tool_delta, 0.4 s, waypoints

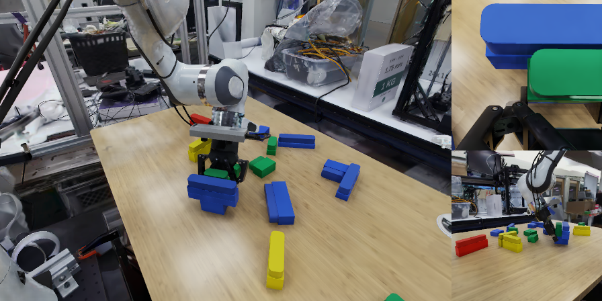R -40 479 507, -16 85 -50, -95 0 31, 63. Camera 507, -3 56 83, 100 5 0

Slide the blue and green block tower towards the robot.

R507503490499500500460
